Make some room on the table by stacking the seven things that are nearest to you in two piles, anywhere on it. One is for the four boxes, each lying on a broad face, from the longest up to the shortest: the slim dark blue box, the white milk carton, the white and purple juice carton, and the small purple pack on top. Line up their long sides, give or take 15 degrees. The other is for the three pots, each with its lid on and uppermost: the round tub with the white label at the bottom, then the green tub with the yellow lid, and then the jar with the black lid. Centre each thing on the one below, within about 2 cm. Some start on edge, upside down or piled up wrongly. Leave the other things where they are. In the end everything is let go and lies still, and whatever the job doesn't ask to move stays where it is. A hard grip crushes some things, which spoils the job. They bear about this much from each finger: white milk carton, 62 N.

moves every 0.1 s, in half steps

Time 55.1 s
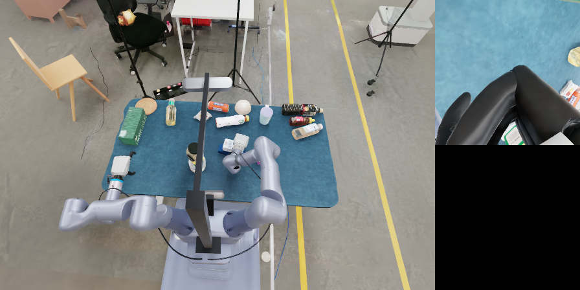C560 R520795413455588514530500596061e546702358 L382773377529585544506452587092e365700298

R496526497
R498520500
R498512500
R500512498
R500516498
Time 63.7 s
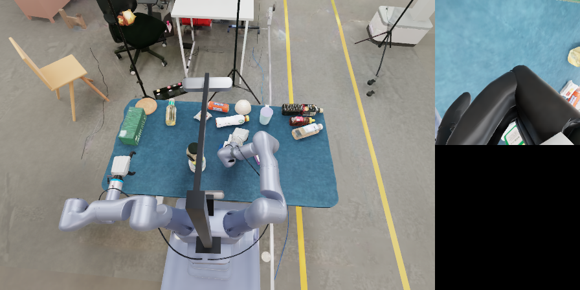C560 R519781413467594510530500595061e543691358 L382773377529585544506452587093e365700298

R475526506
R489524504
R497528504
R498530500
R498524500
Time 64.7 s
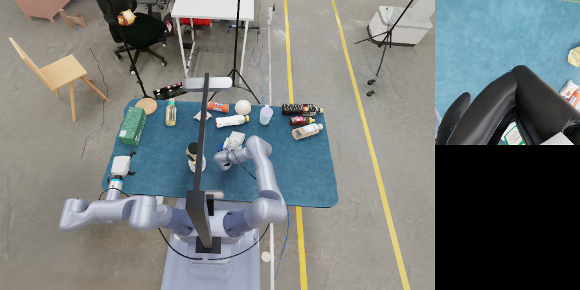C560 R516791414467594510529500596061e538700358 L382773377529585544506452587093e365700298

R502512500
R502506500
hold
hold
R502502502500500500540
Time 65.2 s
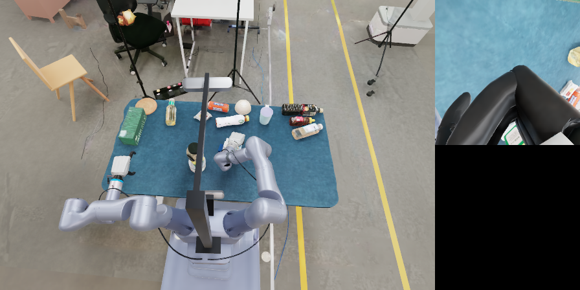C560 R516792414467594510529500596062e538701358 L382773377529585544506452587093e365700298

R502502502500500500540
R500502500500500500530
R500502498498500500508
hold
hold
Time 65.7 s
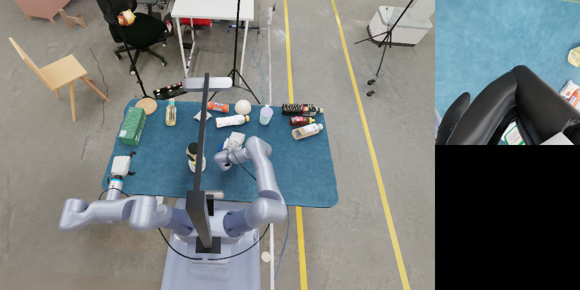C560 R516792414468594510529500596092e538701358 L382773377529585544506452587093e365700298

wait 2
R500488500
R500474500
R498456500
R496446499
R504450499502496500500
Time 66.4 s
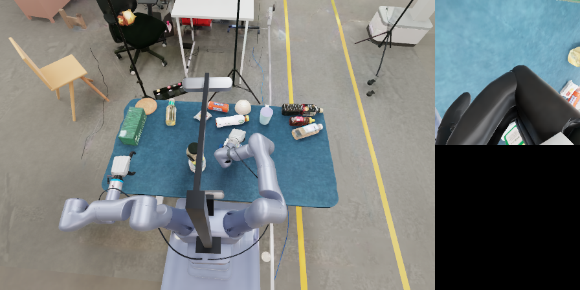C560 R517783414468594510529500596092e541695358 L382773377529585544506452587093e365700298

R515460496500494500500
R538488488500486500505
R555510484500480500505
R570524476496478497500
R568522480498478500500
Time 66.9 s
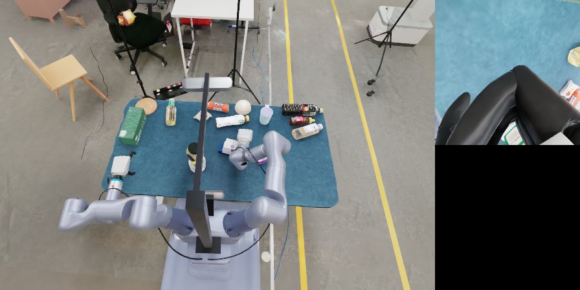C560 R528782412466594506514499599094e555689356 L382773377529585544506452587093e365700298

R570522478498478500500
R547516483498486500500
R549514483498484500500
R553514482500476500500
R579520476498478498500
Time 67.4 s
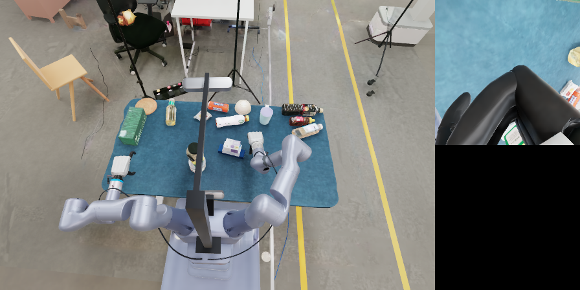C560 R542786408465594499496499600094e572688348 L382773377529585544506452587093e365700298

R547514481498486500500
R549518485498484498500
R548522487500478500500
R563528483498482498500
R544520489498486498500
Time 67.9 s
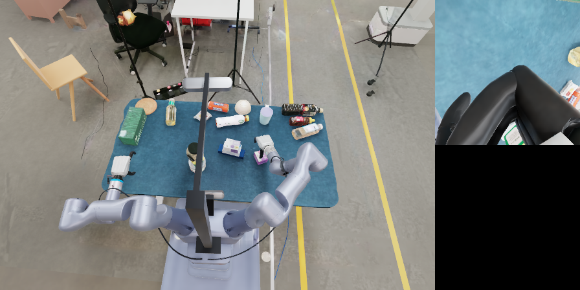C560 R555791404466594493480500598094e585689339 L382773377529585544506452587093e365700298

R528522492500488498500
R517524496500490498500
R513526494498494500500
R509520497500496500500
R507516497500496500500
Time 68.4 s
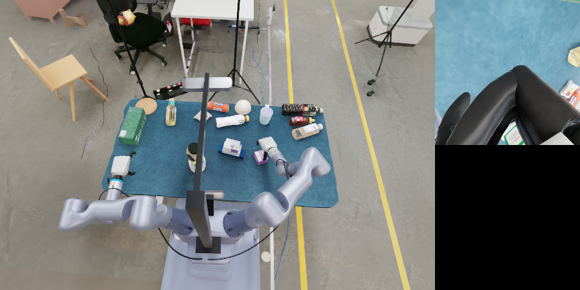C560 R559796404467594491474500596094e588693335 L382773377529585544506452587093e365700298

R505514497500496500500
R506514499500496500500
R504516499500496500500
R505514497
R501508496
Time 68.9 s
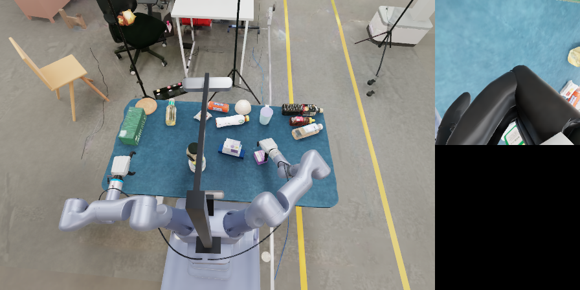C560 R560799403467594490471500596094e589697335 L382773377529585544506452587093e365700298

hold
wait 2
R502526500500498500500
R506548499
R505538495
R500526498
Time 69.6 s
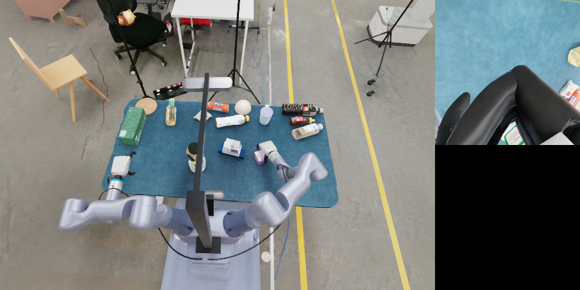C560 R561806403467594490470500595094e589703334 L382773377529585544506452587093e365700298

R500524502
R500518498500498500460
R500506498500498500460
R502500500500500500460
R500500500500500500460
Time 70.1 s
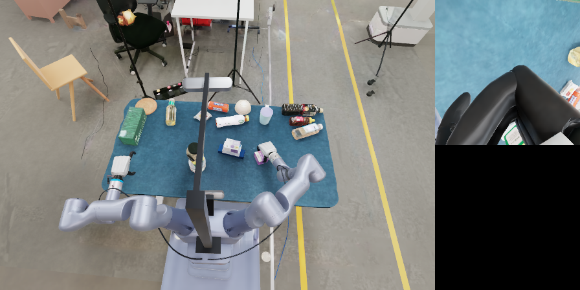C560 R561808403467594490469500595061e588705335 L382773377529585544506452587093e365700298

R500500500500500500460
R500500500500500500460
R500490500
R500478500
R495462503500496500490
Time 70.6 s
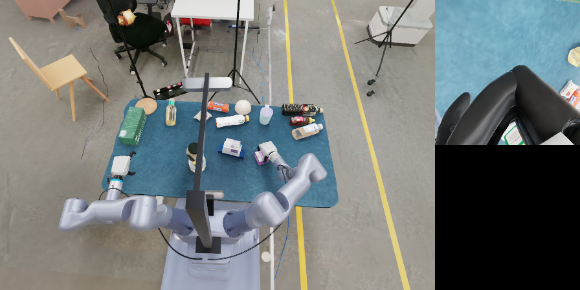C560 R561806403468594489469500595061e589703334 L382773377529585544506452587093e365700298

R491452505500494500490
R493468505
R495488503
R496498501
R496496501
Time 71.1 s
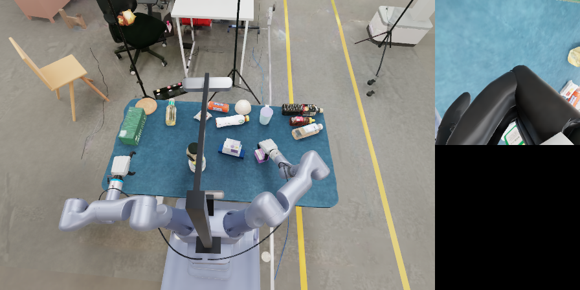C560 R561801403468594488467501595061e589697334 L382773377529585544506452587093e365700298

R496496501
R498498502
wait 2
R485462506500486500490
R470428510500474500490
R459408518502466498490
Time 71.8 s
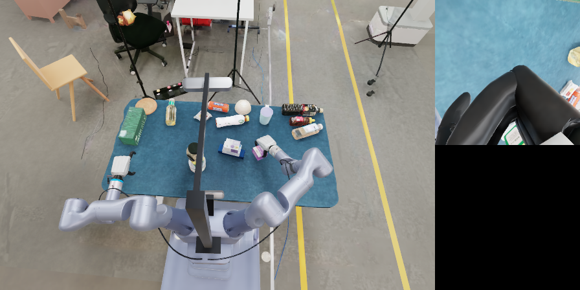C560 R556791404468593484456500590061e588690335 L382773377529585544506452587093e365700298

R452412513502462498490
R445418516503460496490
R444424520503462494490
R442432524503460494490
R438440523503460496490
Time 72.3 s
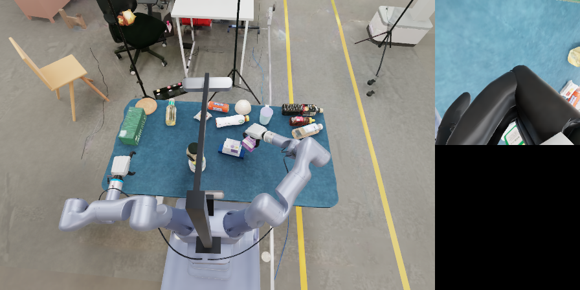C560 R539771408474593474428500570061e580676339 L382773377529585544506452587093e365700298

R442456522505462495490
R442466520503464496490
R462482512500476498490
R461492514502474498490
R451500515500468498490
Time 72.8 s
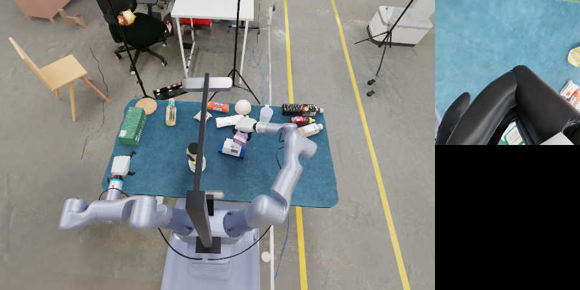C560 R526765412483594469412500547061e570678347 L382773377529585544506452587093e365700298

R443522516502464498490
R457542514502468500490
R475546506500478500490
R487540504500490498490
R495536503
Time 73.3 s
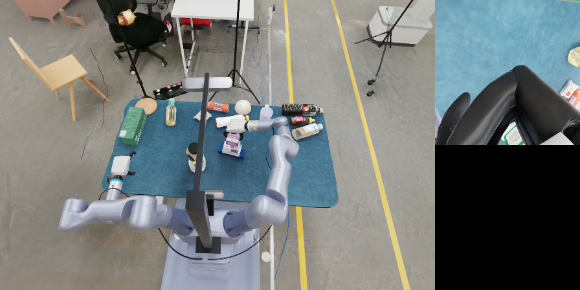C560 R517773415490594467404500529061e562693354 L382773377529585544506452587093e365700298

R500532502
R502526500
R502522500
R502514502
R502512502
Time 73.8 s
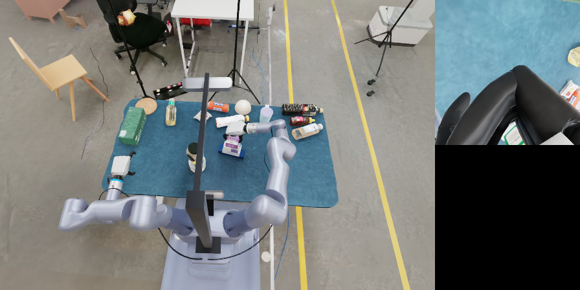C560 R516778415490594467404500528061e561698355 L382773377529585544506452587093e365700298

R502512502
R502516500
R502516500
R502512500
R502506502
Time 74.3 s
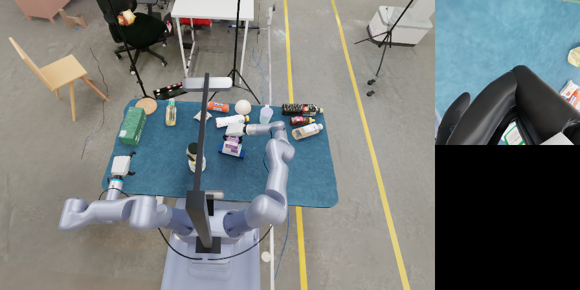C560 R516781415490594467404500528061e560701355 L382773377529585544506452587093e365700298

R504502503
R504502501
R504502501
R502502500
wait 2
R502502500500500500540
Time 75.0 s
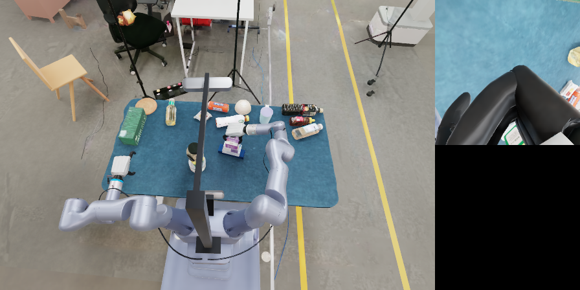C560 R516781415490594467404500529063e560702355 L382773377529585544506452587093e365700298

R502502500500500500540
R502502500500500500531
R500500500500500500509
R500500500500500500505
hold
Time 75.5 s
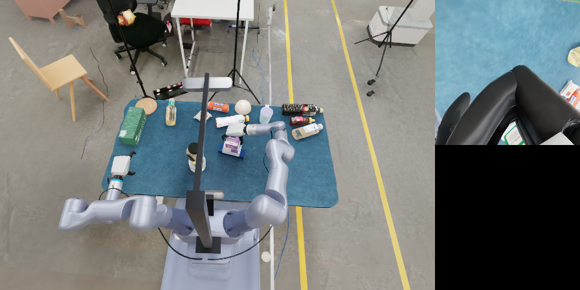C560 R517781415490594467404500529094e560701355 L382773377529585544506452587093e365700298

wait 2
R500482500
R500464500
R500432500
R502412498
R526440486503512505500
